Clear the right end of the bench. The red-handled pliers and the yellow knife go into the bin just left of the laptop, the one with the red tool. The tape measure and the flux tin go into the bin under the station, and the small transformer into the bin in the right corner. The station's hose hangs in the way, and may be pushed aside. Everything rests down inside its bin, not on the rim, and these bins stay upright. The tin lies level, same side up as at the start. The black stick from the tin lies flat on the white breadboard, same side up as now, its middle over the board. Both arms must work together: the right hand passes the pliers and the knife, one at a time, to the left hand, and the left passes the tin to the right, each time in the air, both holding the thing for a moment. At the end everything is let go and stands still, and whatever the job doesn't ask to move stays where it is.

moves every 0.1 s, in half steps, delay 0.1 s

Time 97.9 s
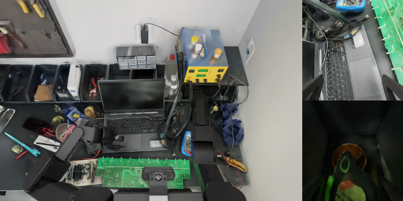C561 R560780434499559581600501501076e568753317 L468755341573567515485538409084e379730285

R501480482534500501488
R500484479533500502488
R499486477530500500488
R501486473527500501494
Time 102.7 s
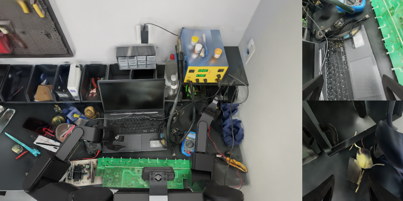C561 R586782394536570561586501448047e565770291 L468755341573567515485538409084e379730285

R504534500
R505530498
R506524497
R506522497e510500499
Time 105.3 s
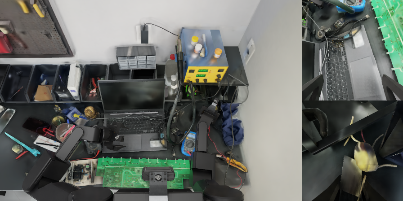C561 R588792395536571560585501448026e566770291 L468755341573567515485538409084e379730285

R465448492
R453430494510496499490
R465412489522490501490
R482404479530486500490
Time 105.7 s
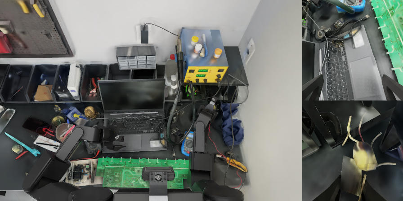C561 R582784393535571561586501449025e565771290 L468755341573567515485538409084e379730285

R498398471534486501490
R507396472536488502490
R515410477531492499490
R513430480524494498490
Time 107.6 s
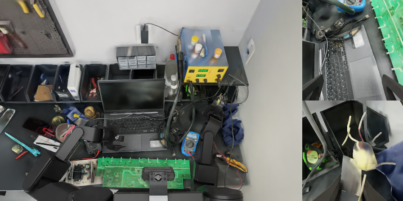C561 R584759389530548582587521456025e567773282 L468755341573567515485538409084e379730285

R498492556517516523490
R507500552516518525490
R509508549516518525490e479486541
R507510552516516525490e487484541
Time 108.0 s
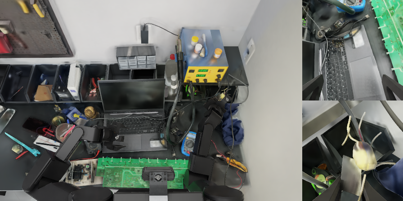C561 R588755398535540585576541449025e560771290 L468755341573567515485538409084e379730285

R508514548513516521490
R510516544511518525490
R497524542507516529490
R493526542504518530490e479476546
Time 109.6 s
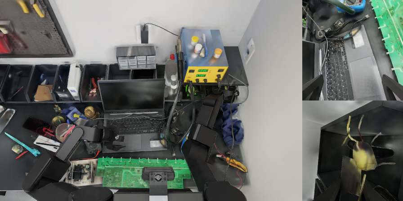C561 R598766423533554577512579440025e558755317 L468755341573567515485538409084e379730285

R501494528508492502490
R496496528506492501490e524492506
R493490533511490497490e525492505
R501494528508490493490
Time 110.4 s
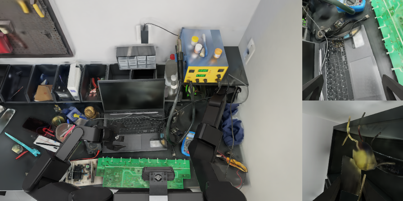C561 R601765430525543587519586452025e565754317 L468755341573567515485538409084e379730285

R494494524508492498490
R492496518
R489498512
R486492513
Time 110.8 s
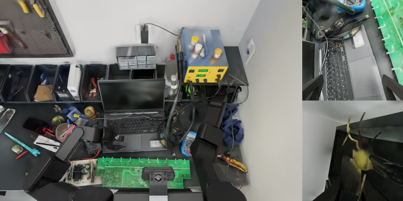C561 R601766432524539589521587456025e567754317 L468755341573567515485538409084e379730285

R488490514
R488490514
R486490513
R491490509
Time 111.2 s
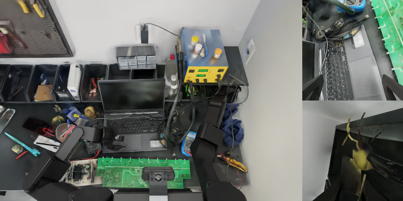C561 R601766433523539589521587456025e567754318 L468755341573567515485538409084e379730285

R493494505
R494498503
R495500502
R496500503
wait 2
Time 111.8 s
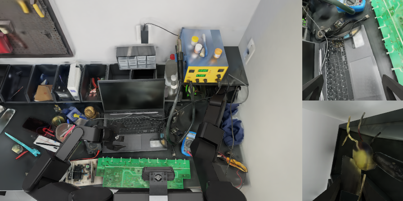C561 R600765434523539589521588457025e567753318 L468755341573567515485538409084e379730285

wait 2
R500504504497492494490
R502508508492484486490
R512510507490484481490
R525510505492486477490
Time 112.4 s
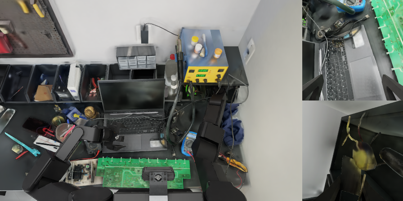C561 R598765435518539590529585457025e569752319 L468755341573567515485538409084e379730285

R519510504492488482490
R513514505489486482490
R510514506490482481490
R517512503491486483490
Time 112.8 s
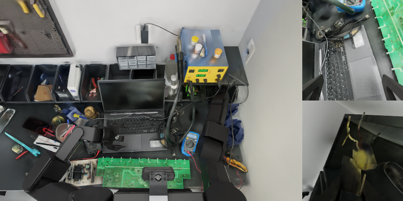C561 R599767437512542590545579458025e575750319 L468755341573567515485538409084e379730285

R521514500491488483490
R516516500490484481490
R514514499491488483490
R516516495490488485490
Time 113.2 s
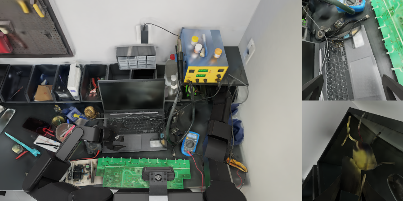C561 R600769438506545589558571460025e581747320 L468755341573567515485538409084e379730285

R513516498489484482490
R517516498489488482490
R518514496491488483490
R515516494492486482490
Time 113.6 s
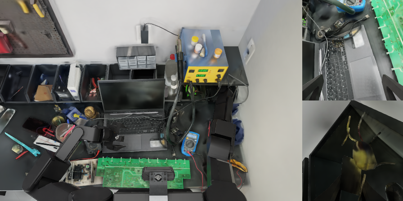C561 R600771438501550586569562463025e585744321 L468755341573567515485538409084e379730285

R516518493490488481490
R516520493489488482490
R515516494492488482490
R516516495492488482490
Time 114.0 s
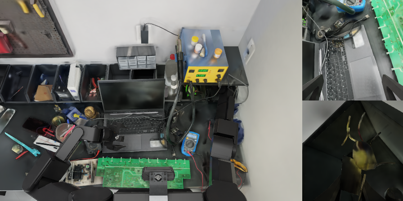C561 R599774438497555584580552469025e588742321 L468755341573567515485538409084e379730285

R516516493490488481490
R517518491488490480490
R516516493490488481490
R515516494489488482490
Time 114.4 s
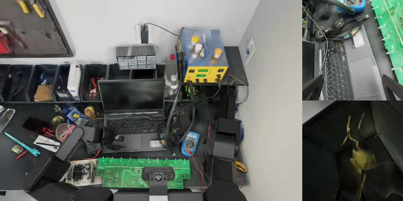C561 R599777437496560580588539475025e591739322 L468755341573567515485538409084e379730285

R518516492487492482490
R517516491487492482490
R513512493492494489490
R513512493492496489490
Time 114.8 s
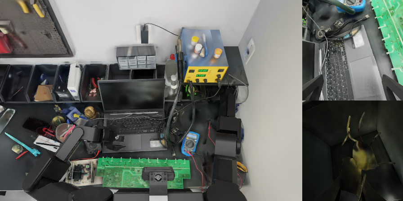C561 R599780436497566575594528480025e592735324 L468755341573567515485538409084e379730285

R517512491490494485490
R514514492489492482490
R516510493493494487490
R514512492494494490490
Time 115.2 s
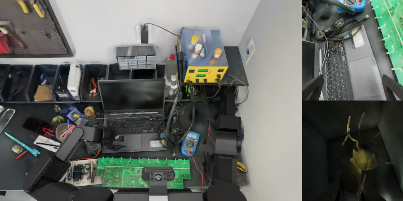C561 R599782436498570571597519484025e593733325 L468755341573567515485538409084e379730285

R518516489491494488490
R516516488489494487490
R515514490492494486490
R516510493494494490490
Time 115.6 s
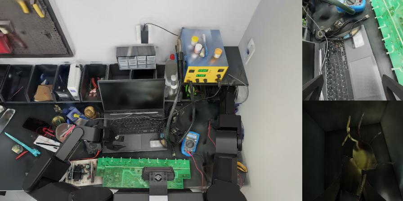C561 R599785434499574567599511490025e593731326 L468755341573567515485538409084e379730285

R515512490494494490490
R518514489492494489490
R517514491492494489490
R516510493495498493490
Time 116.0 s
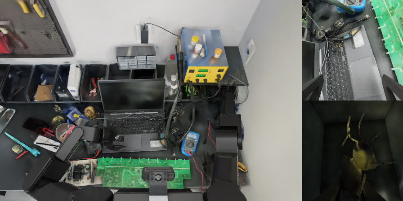C561 R599787433499577564600504496025e593730327 L468755341573567515485538409084e379730285

R512502495
R512502495
R512504495
R512504495
R510506494
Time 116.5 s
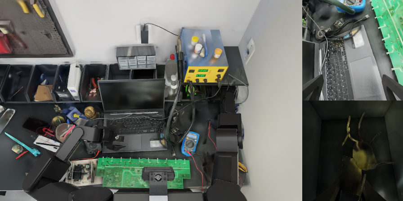C561 R600788433500578563600503496025e593729328 L468755341573567515485538409084e379730285

R506506497
R504504497
R502504497
hold
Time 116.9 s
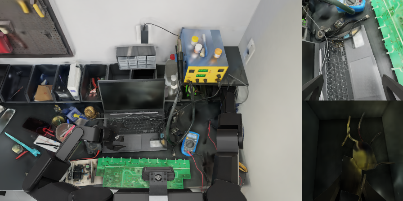C561 R601788433501578563600502496025e594728328 L468755341573567515485538409084e379730285

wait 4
R500502500500500500517
R498502499500500500517
R498502499498502499513
hold
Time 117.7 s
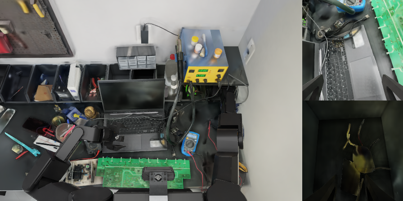C561 R601788433501578563600502496039e594728328 L468755341573567515485538409084e379730285

R495500502
R495502502
R496502500
R494492503504506509500
R491480511512514516500
R489472515517518523495
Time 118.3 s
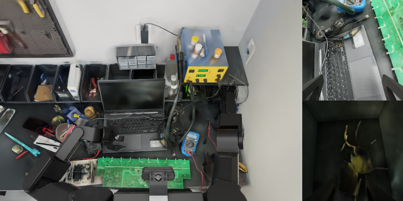C561 R602787433502577564600504492039e594730327 L468755341573567515485538409084e379730285

R487468516519520527495
R489468515519520527491
R483472514521518528495
R482474513520518530493
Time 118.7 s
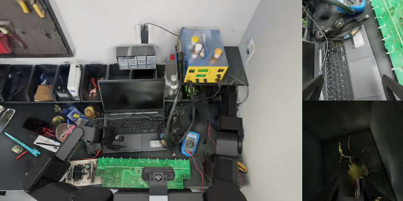C561 R603781435500568573595522479030e593735324 L468755341573567515485538409084e379730285

R483476509517518530500
R486476508517520530500
R488474509516522529500
R484476507514522528500
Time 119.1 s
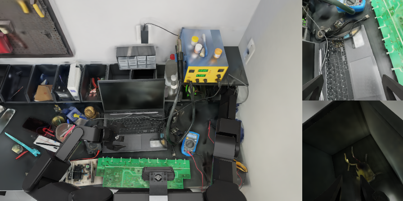C561 R602776437500559581585543469024e591740321 L468755341573567515485538409084e379730285

R483474509516522529500
R484474505517524528500
R486478501515524527500
R483478502517524528500
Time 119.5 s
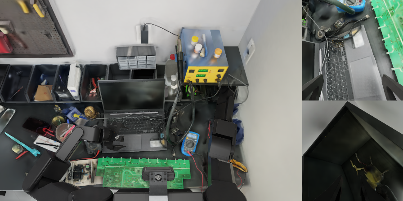C561 R602772437505551586568561460024e585744320 L468755341573567515485538409084e379730285

R487476502518526526500
R488478498515524527500
R486482492514522528500
R491484488517524528495
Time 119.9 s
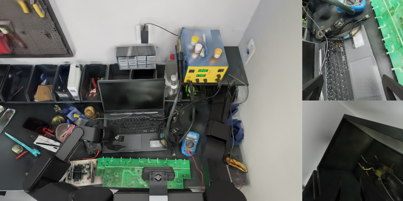C561 R601767437513544589549576456024e577749319 L468755341573567515485538409084e379730285

R493486487517524528495
R491490483510522526495
R490490481507522524500
R486490472496522516500
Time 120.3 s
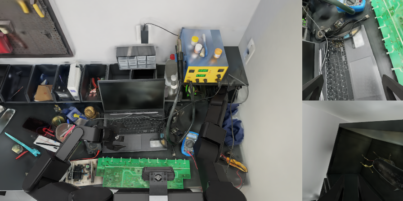C561 R601765434522539589527585456018e569752318 L468755341573567515485538409084e379730285

R483498461481520510500
R482494458479518504500
R481490460481518501500
R481494460488520493500
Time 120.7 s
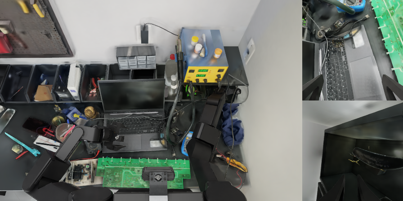C561 R601766425534553578513579440017e561754318 L468755341573567515485538409084e379730285

R475496463493518487500
R467492465502506480500
R468480471510496474500
R476480466508490470500
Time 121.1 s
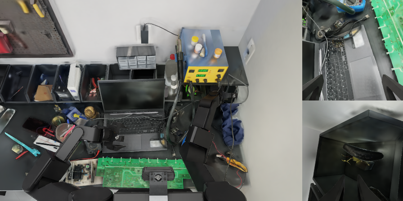C561 R598765417547551572516575436017e555757314 L468755341573567515485538409084e379730285

R476482468505484471500
R475474470502478471500e542532450
R480472470495476472500e560524453
R492468468494476469500
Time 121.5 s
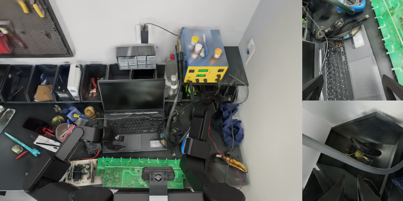C561 R592762411546541579539571441017e557764304 L468755341573567515485538409084e379730285

R493466467494476469500
R479476463490474474511
R481482460486476476511
R480482457485476478519
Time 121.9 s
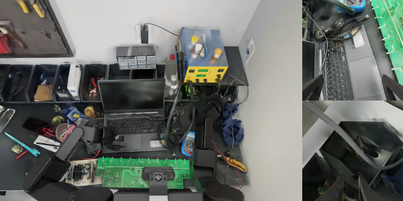C561 R590758404539540583561556445024e569767296 L468755341573567515485538409084e379730285

R481482455485476478514
R489486471492486486507
R493490476494486490500
R490496474492484489500
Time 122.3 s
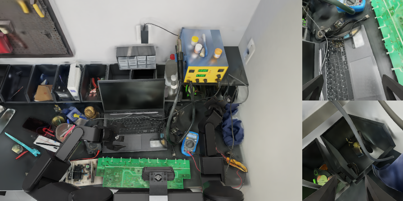C561 R587756397532544584574543449039e579768290 L468755341573567515485538409084e379730285

R497496469495486488500
R494500474495488493500
R493496487497492496500
R495496488497492496500
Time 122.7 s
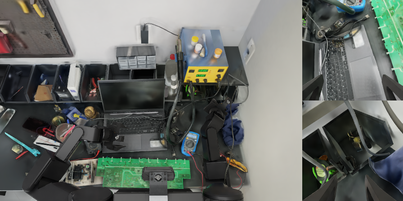C561 R586756392527545585581537454039e585767286 L468755341573567515485538409084e379730285

R496500486496492495500
R498502483497492494500
R494502485497492494500
R495500484496492495500
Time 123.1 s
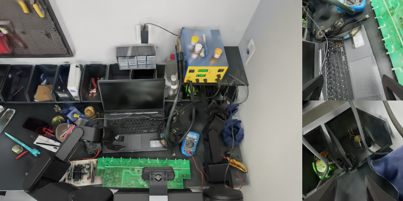C561 R585755389525546585584533458039e588767283 L468755341573567515485538409084e379730285

R497500489497492496500
R498500495
hold
R496502500
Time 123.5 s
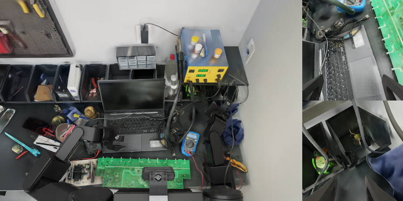C561 R585755387523547585586530460039e590767282 L468755341573567515485538409084e379730285

R496502500
R496502500
hold
hold
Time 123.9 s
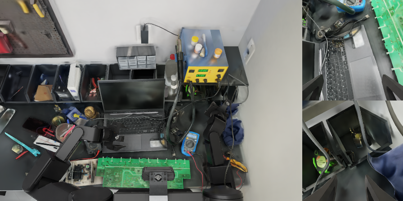C561 R585755387522547585587531460039e590766282 L468755341573567515485538409084e379730285

hold
hold
hold
hold
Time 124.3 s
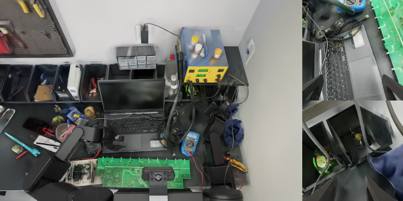C561 R585755387522547585587531460039e590766282 L468755341573567515485538409084e379730285

hold
hold
hold
hold
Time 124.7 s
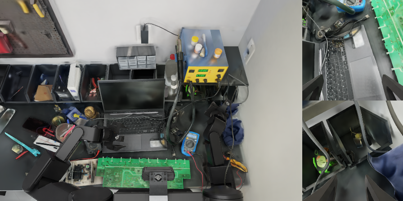C561 R585755387522547585587531461039e590766282 L468755341573567515485538409084e379730285

hold
hold
hold
hold
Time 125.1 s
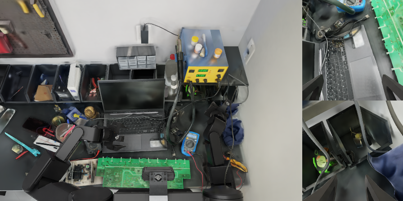C561 R585755387522547585587531461039e590766282 L468755341573567515485538409084e379730285

done
